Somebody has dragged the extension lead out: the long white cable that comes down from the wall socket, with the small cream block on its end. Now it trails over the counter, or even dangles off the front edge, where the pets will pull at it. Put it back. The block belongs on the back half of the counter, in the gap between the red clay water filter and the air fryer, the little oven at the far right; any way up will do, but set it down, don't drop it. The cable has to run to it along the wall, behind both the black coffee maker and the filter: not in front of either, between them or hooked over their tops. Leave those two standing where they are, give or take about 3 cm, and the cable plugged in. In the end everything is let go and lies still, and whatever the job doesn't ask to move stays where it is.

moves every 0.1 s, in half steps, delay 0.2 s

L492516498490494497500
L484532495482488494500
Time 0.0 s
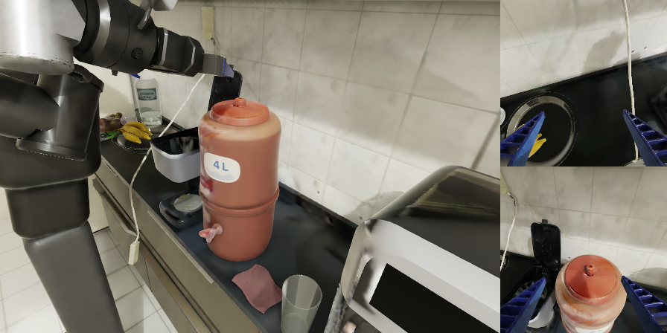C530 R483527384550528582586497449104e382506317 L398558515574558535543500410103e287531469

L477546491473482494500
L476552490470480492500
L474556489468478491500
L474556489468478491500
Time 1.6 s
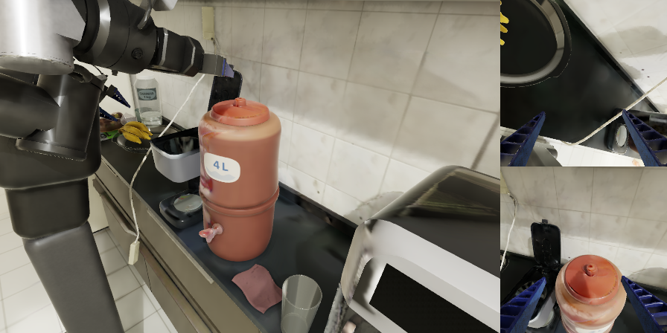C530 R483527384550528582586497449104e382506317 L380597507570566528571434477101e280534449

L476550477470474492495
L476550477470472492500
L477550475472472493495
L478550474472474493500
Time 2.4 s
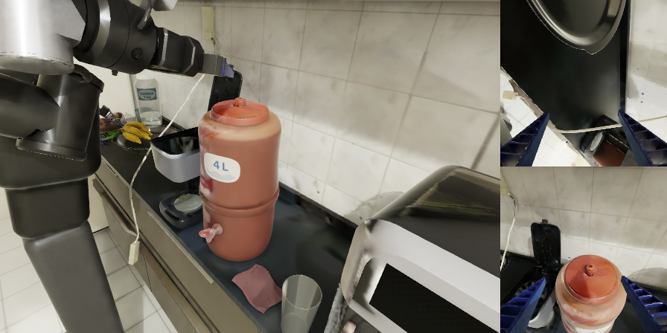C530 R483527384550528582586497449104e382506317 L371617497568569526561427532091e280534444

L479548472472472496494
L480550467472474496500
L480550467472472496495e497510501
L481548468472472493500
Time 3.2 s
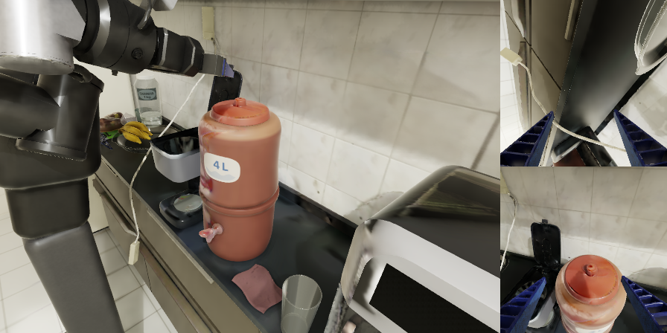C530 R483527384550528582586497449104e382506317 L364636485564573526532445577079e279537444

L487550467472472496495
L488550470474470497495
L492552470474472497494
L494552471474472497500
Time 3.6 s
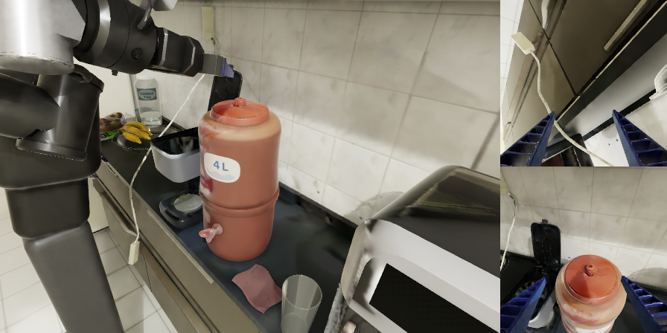C530 R483527384550528582586497449104e382506317 L361646479561576525512460591075e279541448

L495554472476470498495
L497556473475470499500
L502556473475472499500
L504556477476472498500
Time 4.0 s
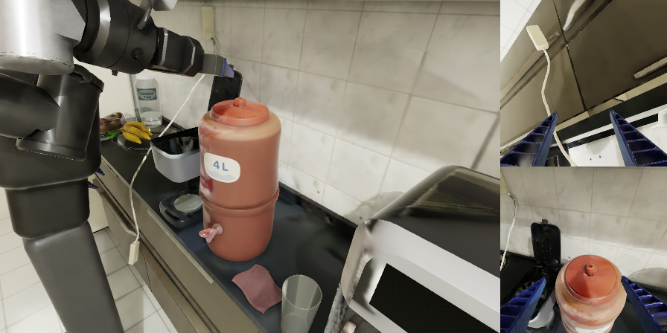C530 R483527384550528582586497449104e382506317 L360656473557579524491477597069e279548451

L507558476476470498500
L510560478477468500500
L515562479477470503500
L517562480477470503500
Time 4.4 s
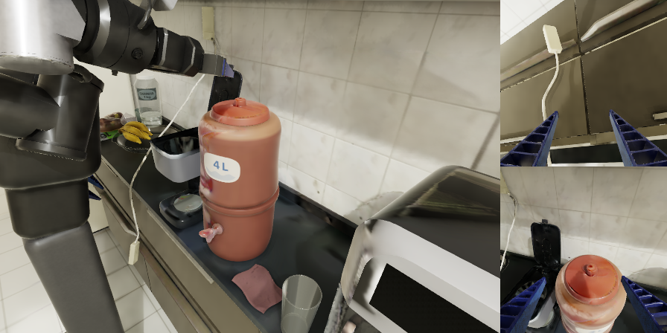C530 R483527384550528582586497449104e382506317 L361668469553582522469495595068e281559454

L519562479477470503500
L522564478477470503500
L525566480479470504500
L525566480481470505500
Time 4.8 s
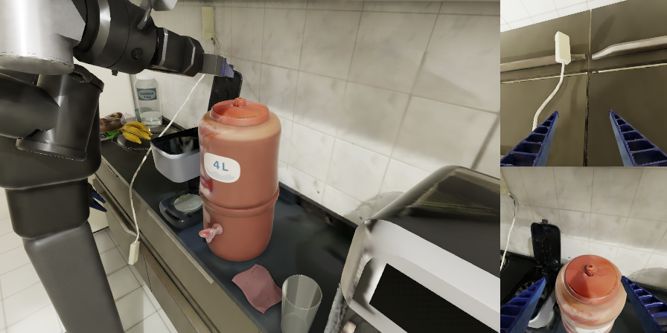C530 R483527384550528582586497449104e382506317 L364681464546587518448509585068e285572455

L519540488489482503500
L519540488490484506500
L522556483486478508500
L522540485491484504500
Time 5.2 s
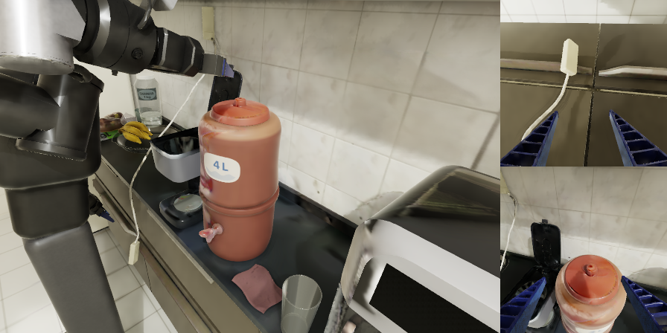C530 R483527384550528582586497449104e382506317 L368692461540590516434516573068e290583454

L520542489493486505500
L522554485492482507500
L523540488494486503500
L514536492495490504500
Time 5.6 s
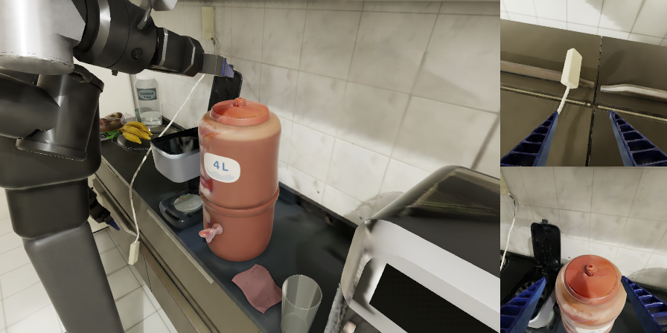C530 R483527384550528582586497449104e382506317 L373701458534593514424519563068e296592451

L512536495497492505500e530528504
L516534493496494502500e531526506
L510530494498496503500
L506518497
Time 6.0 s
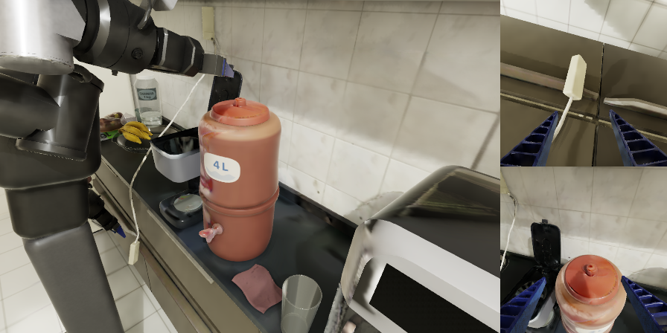C530 R483527384550528582586497449104e382506317 L376709456531594513419519556068e303599449

L504514498
L503514499
L506514497
L505512499
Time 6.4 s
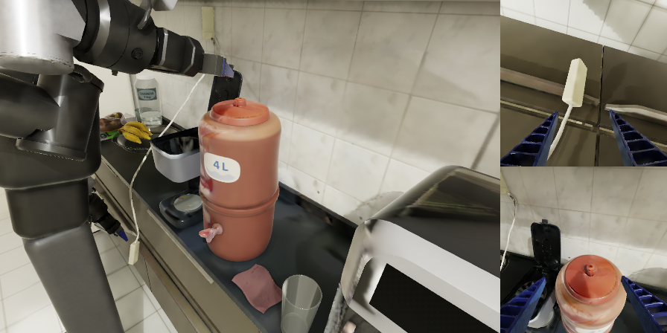C530 R483527384550528582586497449104e382506317 L377713456529595513418518555068e306602449

L504510498
L503510499e512506511
L505510499e512506511
L503510502
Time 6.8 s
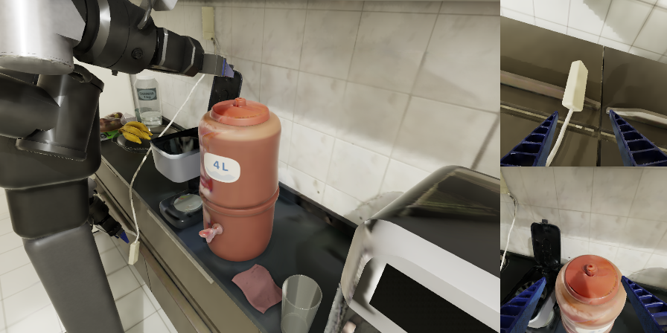C530 R483527384550528582586497449104e382506317 L378715455529595513418518554068e308603449

L500506500
hold
hold
hold
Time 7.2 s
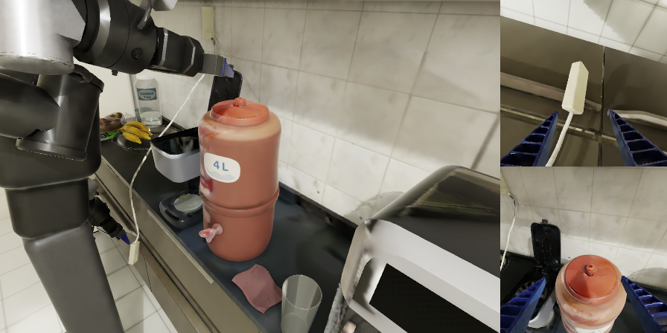C530 R483527384550528582586497449104e382506317 L379717455529595513418518555068e310604450

L516516496
L529530494503500499500
L525520496
L513520501
L515524506
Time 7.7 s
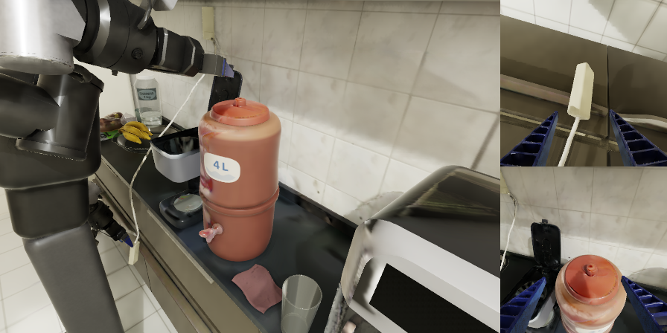C530 R483527384550528582586497449104e382506317 L382720454530594514418518555068e313607448

L518522506
L513518505
L509516505501500498494
L508514507501500498494
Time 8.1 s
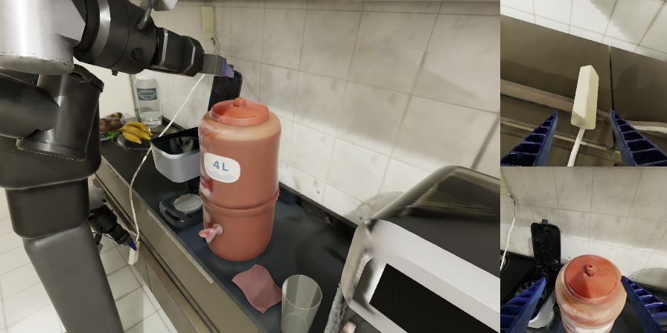C530 R483527384550528582586497449104e382506317 L385724454530594514418518555068e318609447

L502512508
L506508506
L504508505
L506508506
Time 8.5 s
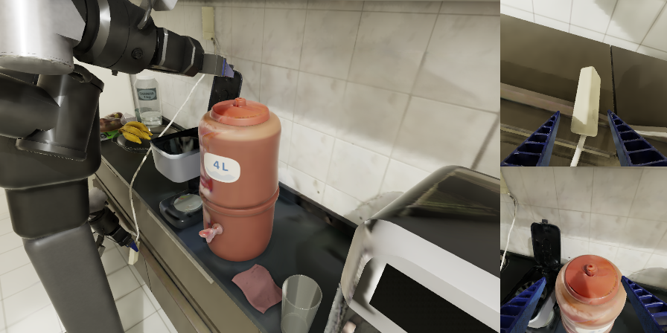C530 R483527384550528582586497449104e382506317 L386727455530594514419518555063e320611447

L506508506
L504504505500500500460
L501502503500500500460
L499500502500500500460
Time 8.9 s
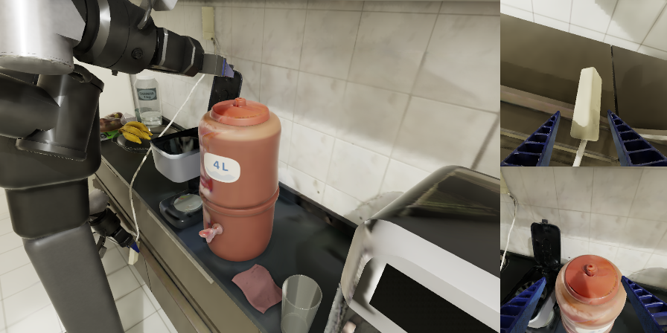C530 R483527384550528582586497449104e382506317 L387728455530594514419518555056e322611446

L502498501500500500469
L503498502498500499473
L503498502501500498473
L502498504501500498473
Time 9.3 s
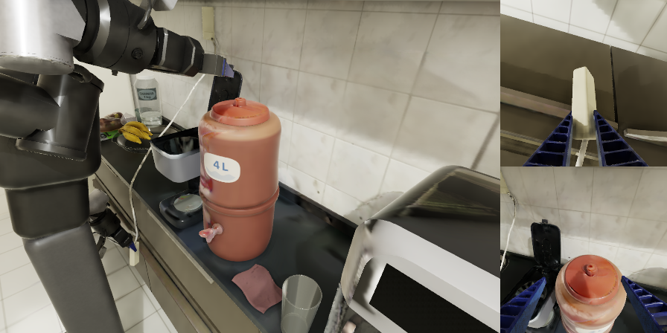C530 R483527384550528582586497449104e382506317 L387729455530594514418518555027e322611447

L503500502e502500508
L503500502
L502498504
L502498504
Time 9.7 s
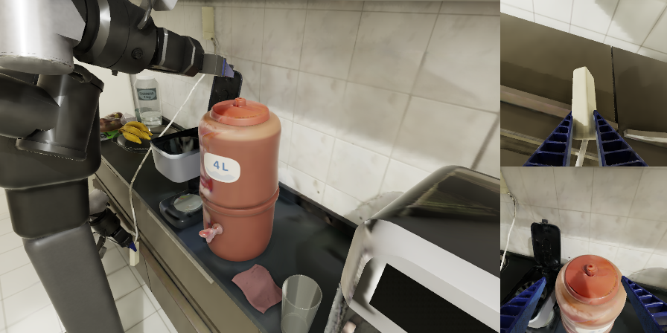C530 R483527384550528582586497449104e382506317 L387729455530594513418519554027e322611447

L502498504
hold
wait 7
L496482500498502499490
L489464496
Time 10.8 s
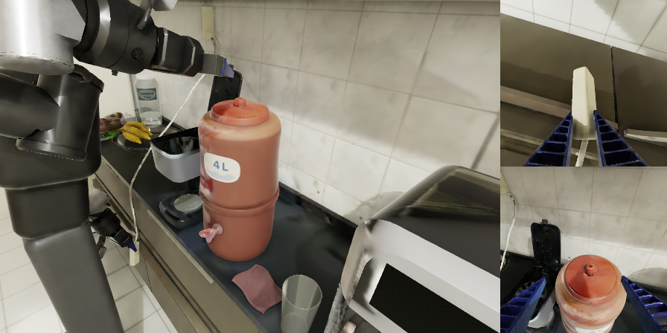C530 R483527384550528582586497449104e382506317 L387729455530594513418518555027e321611448

L478446490497508494490
L469438482494510490490
L459432488494512487490
L468424488493514484490
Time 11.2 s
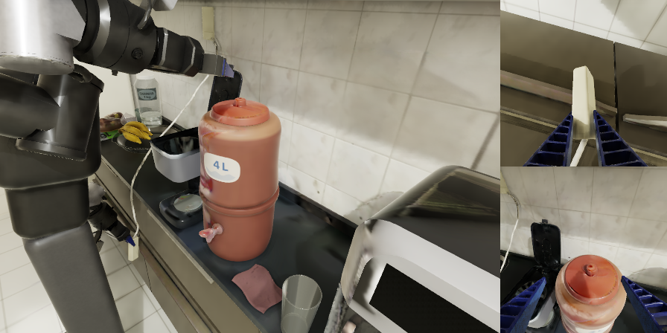C530 R483527384550528582586497449104e382506317 L385720456535593512421522557027e314606451

L467424493495514485490
L473422491494514483490
L478420490494514483490
L480422491494514483490
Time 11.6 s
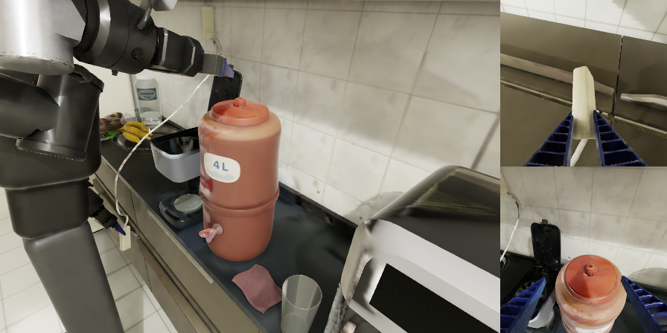C530 R483527384550528582586497449104e382506317 L380704455546588505431533564027e300594458

L488420489492514482490
L488420489491514483490
L494420490491516483490
L496422491489518482490
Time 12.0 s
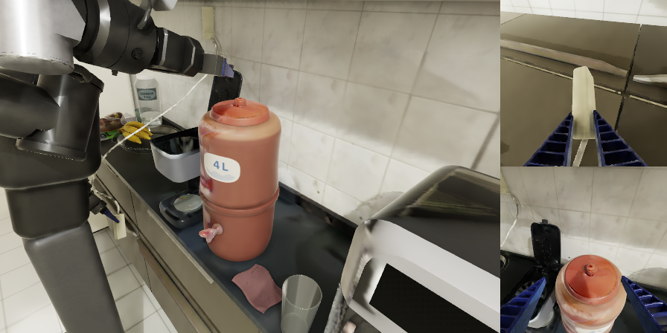C530 R483527384550528582586497449104e382506317 L378687454559581496444544570027e292581462

L502422492488518484490
L506422494488518484490
L513422494487518486490
L514426496486518488490
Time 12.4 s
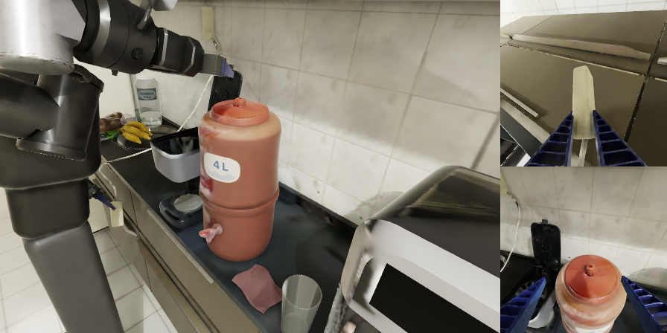C530 R483527384550528582586497449104e382506317 L379670453568572482461555573026e289569469

L522424499486520488490
L527426502486520488490
L531428502488518489490e519468534
L535430504487518490490e520474530
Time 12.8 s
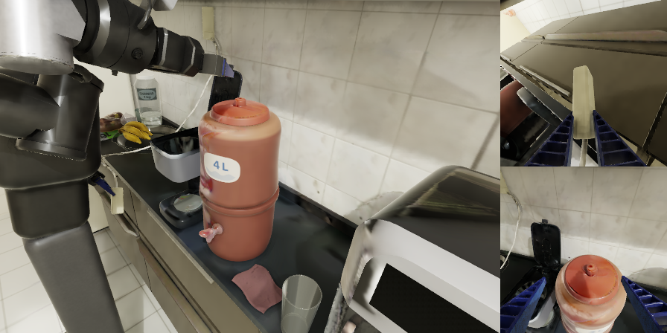C530 R483527384550528582586497449104e382506317 L383654453571562466478565572026e292559478

L538432506489518491490
L541436512489516491490
L543436513489514491490
L545440519490512494490
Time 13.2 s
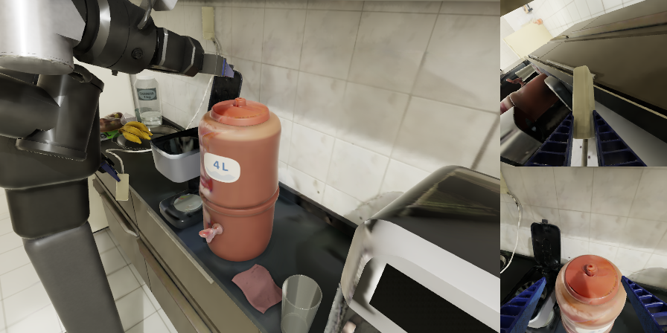C530 R483527384550528582586497449104e382506317 L391639453570552451493573568026e297553486

L548444525491508495490
L548446528491506495490
L549448531491504495490e516514512
L550448534491502495490e516520512
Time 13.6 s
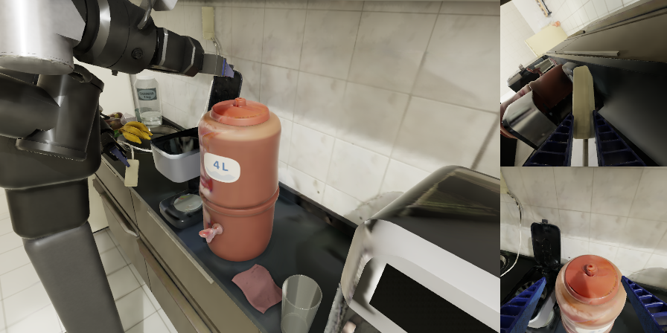C530 R483527384550528582586497449104e382506317 L401626457568545442503577563026e302552491

L552446537492500493490
L552448537492500493490
L552448537491500495490
L552450537491498495490
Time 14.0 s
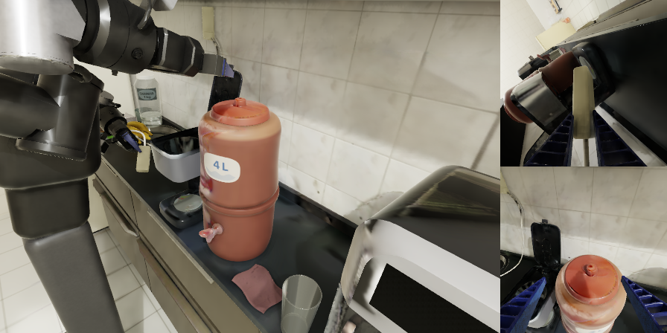C530 R483527384550528582586497449104e382506317 L411614463568538438509581559026e306554494

L553450540491496495490
L551450539490496497490
L553448540491496495490
L553450540490496494490e532530512
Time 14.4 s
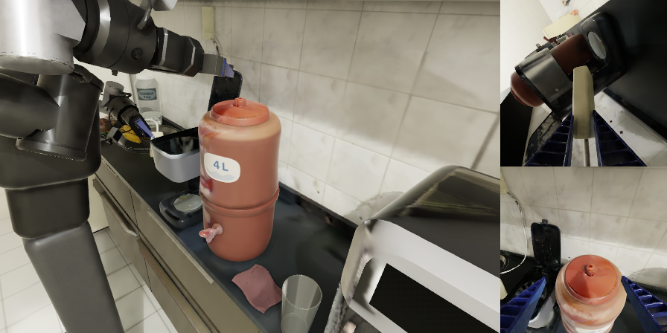C530 R483527384550528582586497449104e382506317 L422603470570532436512583554025e312558498

L551450539490494494490e533530510
L553448540491494495490
L553446540491494495490
L553448540490494494490
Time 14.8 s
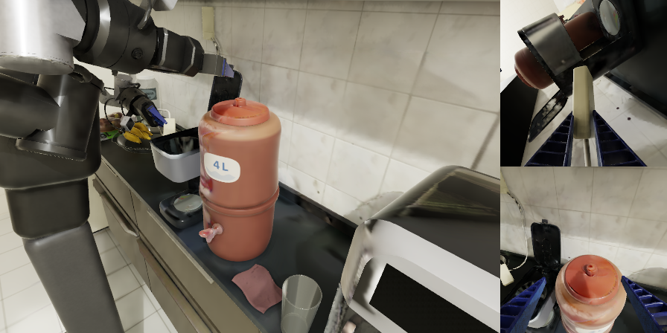C530 R483527384550528582586497449104e382506317 L433592477572525436514586549025e319562500

L552448537490494494490
L553446536490494494490
L553446536490494494490
L554446534489494496490
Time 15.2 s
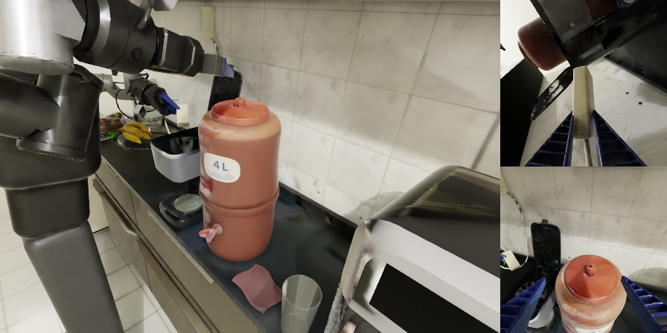C530 R483527384550528582586497449104e382506317 L443581484575518437517588545025e327564503

L554446531489494496490
L555444529490494494490
L554444527488494493490
L555442525488494493490
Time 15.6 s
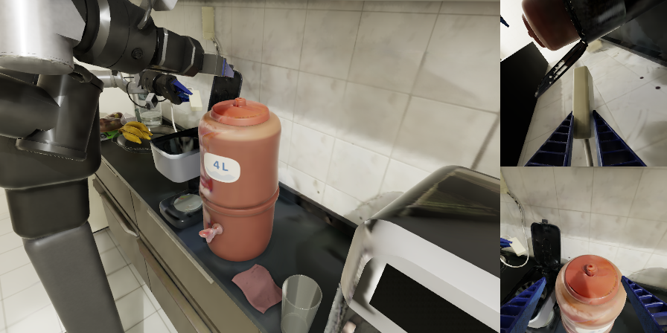C530 R483527384550528582586497449104e382506317 L454569490578511438520589540025e337564505

L555442520487494495490
L556440519487492495490
L556440512488494493490
L554440506488496493490e553500496
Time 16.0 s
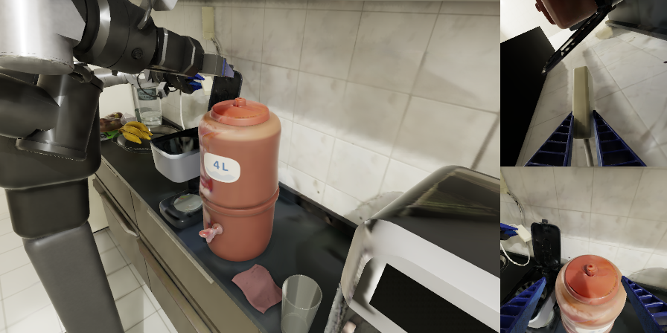C530 R483527384550528582586497449104e382506317 L465557494580502440523591534025e347564506

L554440499487496495490
L553436496488496493490
L551436488490498494490
L551440483490498494490
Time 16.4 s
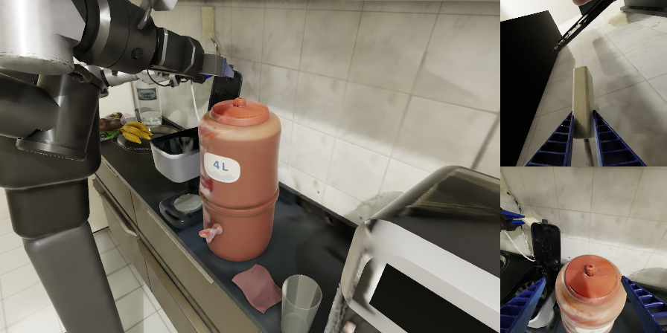C530 R483527384550528582586497449104e382506317 L476544493582493442527592528025e357563506

L547440479490498494490
L546442476490498497490
L544442472490498497490
L544440468491500495490
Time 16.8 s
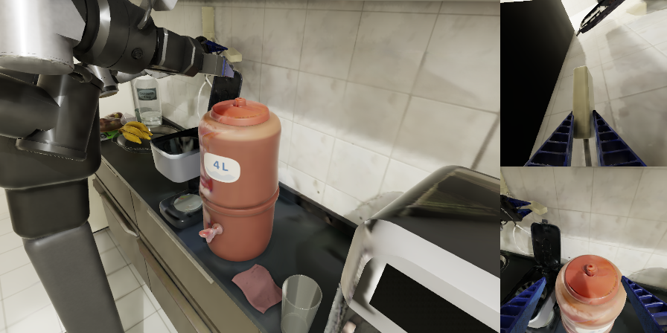C530 R483527384550528582586497449104e382506317 L485531489581486444531592522025e367560505

L542446467492500498490
L541450466494498499490
L533462471
L528472472
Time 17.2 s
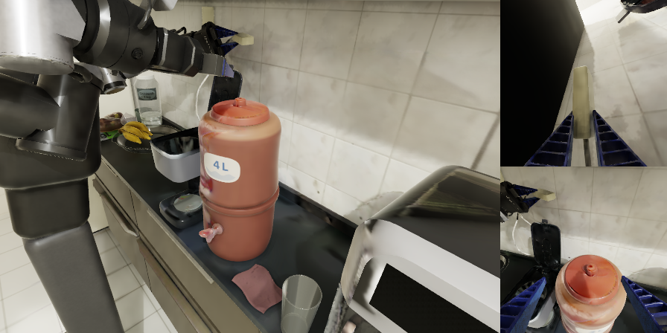C530 R483527384550528582586497449104e382506317 L494519482581480445534592518025e375555503

L516486488
L507498500
L503506506e504510498
L503506506e504510498
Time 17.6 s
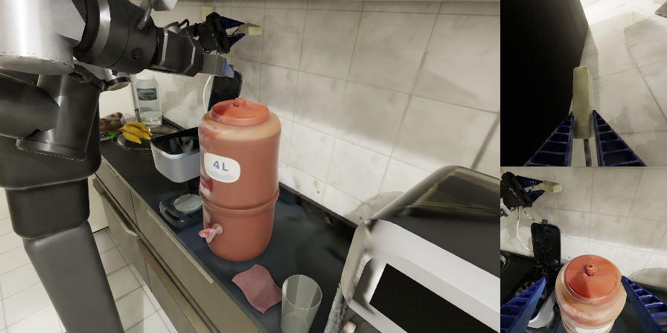C530 R483527384550528582586497449104e382506317 L498513477581480445535592517025e379552501

L501504505
L501504505
L503504506
L501502505
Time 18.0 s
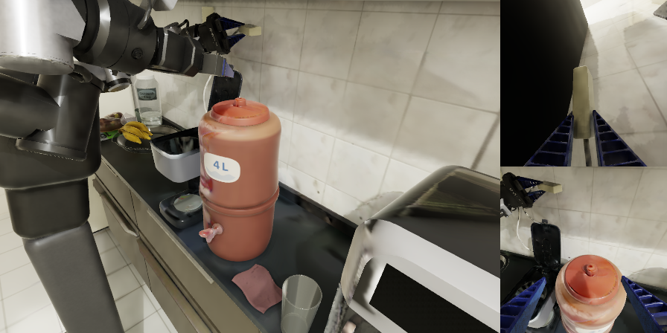C530 R483527384550528582586497449104e382506317 L498513477581480445535592517025e379553501

hold
hold
hold
hold
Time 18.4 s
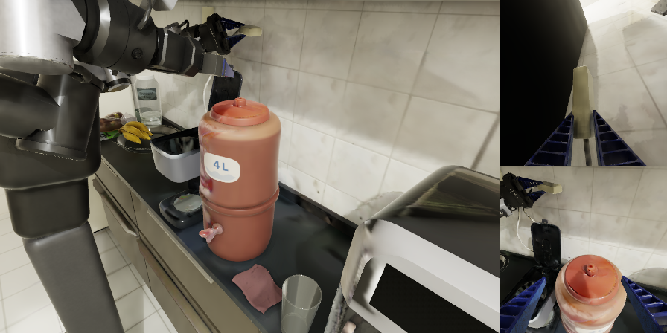C530 R483527384550528582586497449104e382506317 L498514478581480445534592517025e379553501

hold
R500500500500500500460 L500500500494502510490
R500500500500500500460 L500500500490500522490
R500498500500500500471 L499496502496500514490
R500500500500500500490e498494508 L499498497
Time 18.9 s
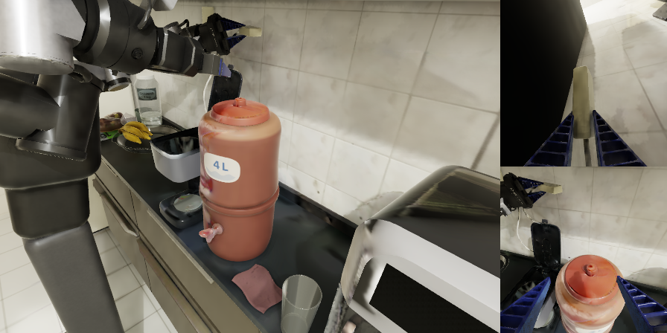C530 R483527384550528582586497449082e382506317 L498514478582482446529595513025e379552501

hold
hold
hold
hold
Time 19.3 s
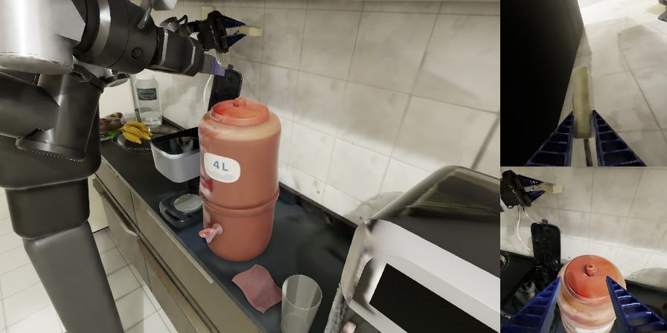C530 R483527384550528582586497449063e382506317 L498514478583485446526596512025e378549502

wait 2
R502498501e503500499
R511494502507502504500e511502488
R521488503515504506500e524506475
R533482503522504510500e536510461
R543480506527506513500e550514450
